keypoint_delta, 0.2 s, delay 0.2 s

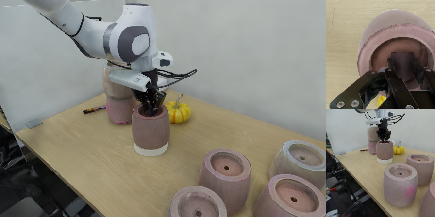R -46 401 638, 6 100 5, -81 1 59, 31. Camera 556, 0 52 85, 100 0 0

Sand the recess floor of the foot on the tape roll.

R485499475474502516525501480
